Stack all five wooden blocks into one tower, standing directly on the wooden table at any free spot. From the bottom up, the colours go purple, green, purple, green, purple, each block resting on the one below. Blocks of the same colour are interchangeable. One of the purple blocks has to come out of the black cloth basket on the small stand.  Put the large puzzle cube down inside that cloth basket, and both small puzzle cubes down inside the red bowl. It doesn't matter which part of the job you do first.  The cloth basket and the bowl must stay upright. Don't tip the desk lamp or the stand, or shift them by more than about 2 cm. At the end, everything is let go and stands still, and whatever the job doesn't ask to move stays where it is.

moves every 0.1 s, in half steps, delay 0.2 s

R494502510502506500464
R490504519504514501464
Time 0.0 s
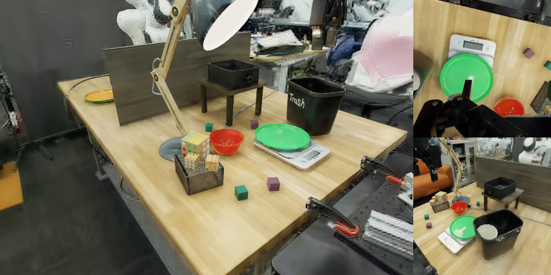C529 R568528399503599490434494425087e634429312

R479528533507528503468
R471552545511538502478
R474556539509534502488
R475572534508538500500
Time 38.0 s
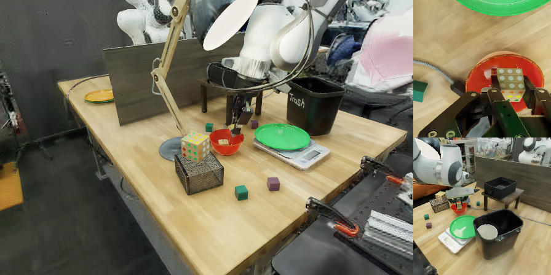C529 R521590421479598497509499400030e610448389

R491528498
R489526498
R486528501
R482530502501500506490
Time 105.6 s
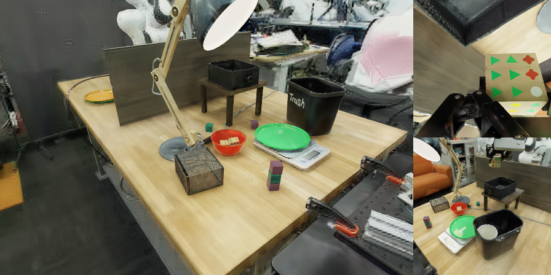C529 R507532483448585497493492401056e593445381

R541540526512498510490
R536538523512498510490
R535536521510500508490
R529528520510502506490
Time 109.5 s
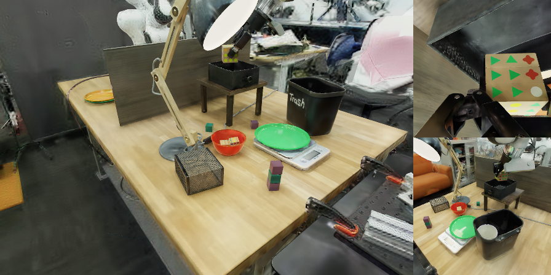C529 R520547489442581500500500400056e598448386

R501522506
R502524508
R500526510
R498528511
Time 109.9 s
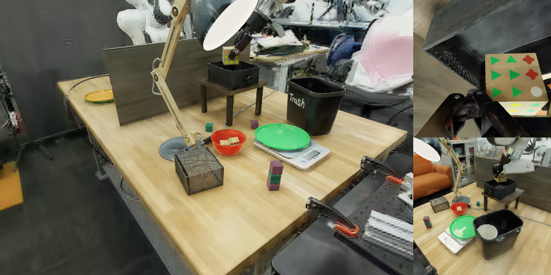C529 R521548488442581499500499400056e598448386

R497528513
R497530513
R495530513
R495530513
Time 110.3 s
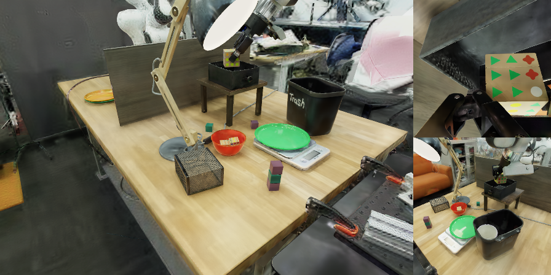C529 R522550487442581499500499400056e598448386

R495530513
R493530514
R493528514
R493530514
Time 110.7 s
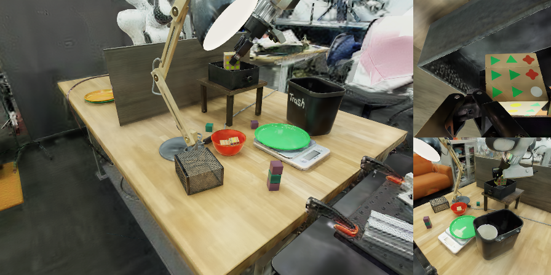C529 R522553487442582499500499400056e598449387

R491530514
R491528514
R490530512
R490530512
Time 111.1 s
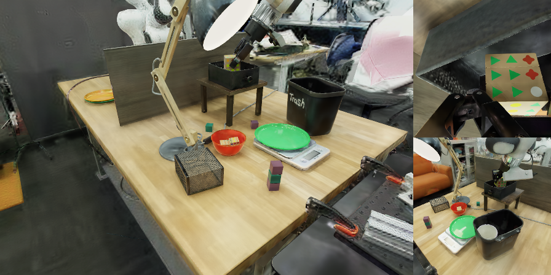C529 R522556487442582499500499400056e598450388

R488528513
R488528513
R488528513
R490526512
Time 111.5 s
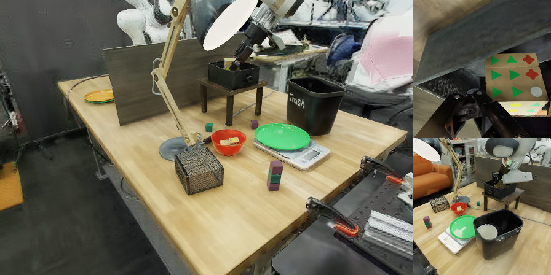C529 R522559487442582499500499400056e597451389

R490526512
R491522514
R488520513
R488518513
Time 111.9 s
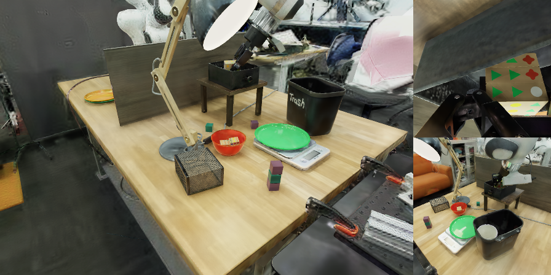C529 R522561487442582499500499400056e597452390

R488516513
R489514515
R491514514
R491512514
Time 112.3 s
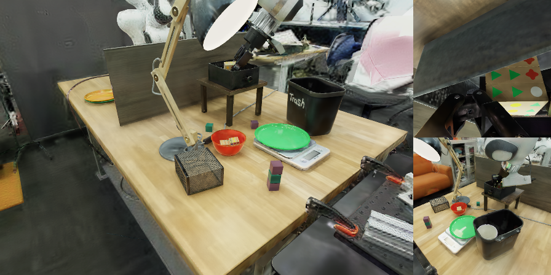C529 R522562487442582499500499400056e597452390

R490510512
R492506512
R494502511
R496500509
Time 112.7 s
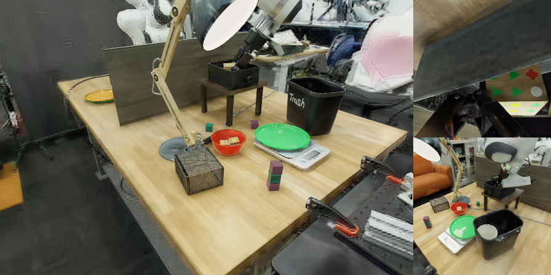C529 R522563488442582500499500400056e597453391

R497500505
hold
hold
hold
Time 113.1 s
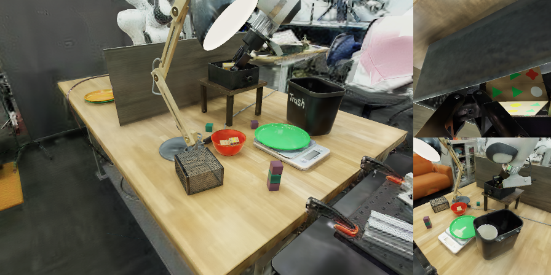C529 R521563489441581501499500400056e597454392

hold
R502500498500498500514
R502500498500498500508
R502500498500498498508
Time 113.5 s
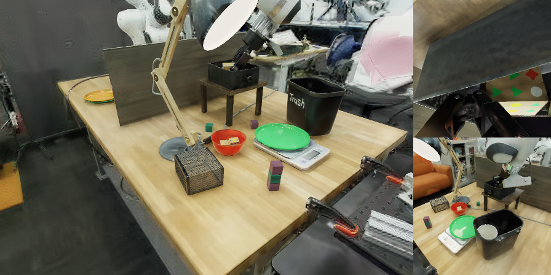C529 R521563489441581501499500400056e597454392

hold
hold
hold
hold
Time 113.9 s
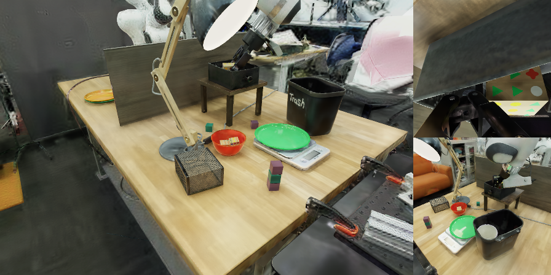C529 R521563489441581501500501400064e597454392

hold
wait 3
R508492498
R514482499
R524468499
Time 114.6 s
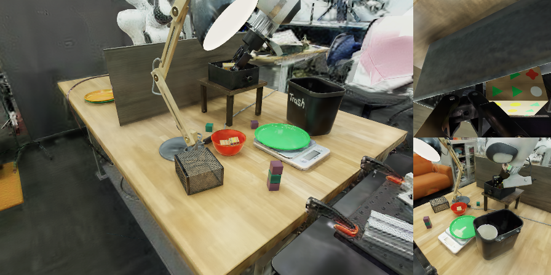C529 R521563489442581500500501400064e597454392

R536454498498498498500
R539448493496488491500
R541448493494480483500
R539448491492474473500
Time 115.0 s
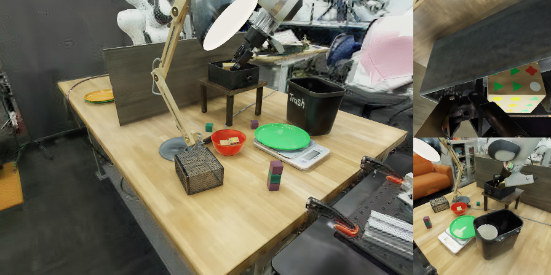C529 R523561490442582499503501400064e598453391

R536450494491470469500
R534452495493468467500
R531454499494466464500
R531460501496466464500
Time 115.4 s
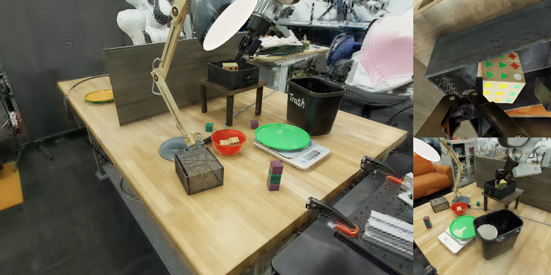C529 R530553488454588488519496402064e598452391

R530464506498466464500
R530466506499466466500
R532466505500466465500
R534464505502466465500
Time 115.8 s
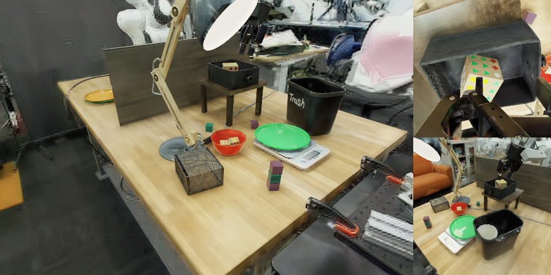C529 R536546486475594479537489408064e596454391

R535462502505462466500
R537460500507460468500
R538458498509460467500
R541458493511460467500
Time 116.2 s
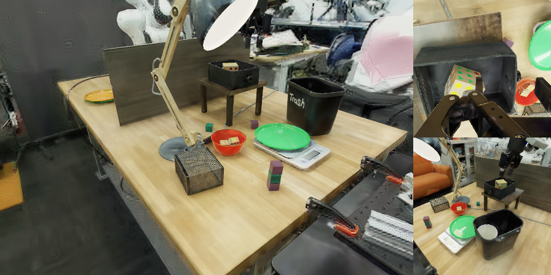C529 R543540485498597477550481415064e592456392

R546454486511458467500
R552450474513458468500
R556450465514458470500
R563452453516458472500
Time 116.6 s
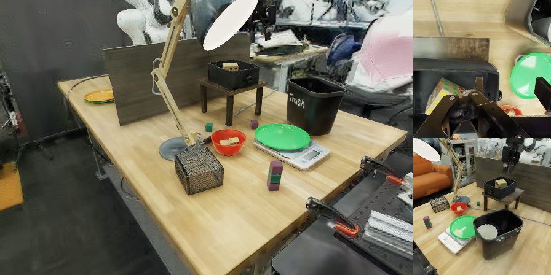C529 R549534486520597485561476425064e589455389

R566456446519458473500
R569464440521456475500
R571472431521456477500
R572482419524454480500
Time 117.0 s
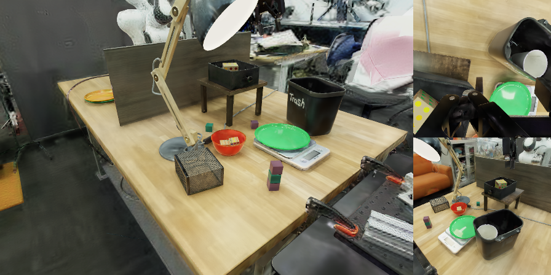C529 R559525483541591500571469437064e590445379

R572490410525454482500
R570502399526452486500
R568512389526454490500
R547518406520466496500
